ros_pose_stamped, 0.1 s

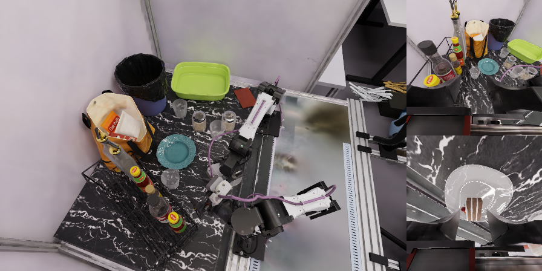R 114 68 33, 14 15 -98, 72 -69 0, 69. L 213 281 344, 91 -41 -9, -41 -91 1, 69. Camera 142 451 972, 15 -49 -86, -96 -28 0
right_pose: {position: {x: 0.1141, y: 0.0680, z: 0.0332}, orientation: {x: -0.915, y: -0.390, z: -0.095, w: 0.043}}
right_gripper: {position: 0.0691}
left_pose: {position: {x: 0.2133, y: 0.2809, z: 0.3436}, orientation: {x: 0.724, y: -0.153, z: 0.657, w: 0.146}}
left_gripper: {position: 0.0689}

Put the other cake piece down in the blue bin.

right_pose: {position: {x: 0.1138, y: 0.0635, z: 0.0237}, orientation: {x: -0.916, y: -0.388, z: -0.094, w: 0.035}}
right_gripper: {position: 0.0695}
left_pose: {position: {x: 0.2134, y: 0.2809, z: 0.3436}, orientation: {x: 0.724, y: -0.153, z: 0.657, w: 0.146}}
left_gripper: {position: 0.0698}
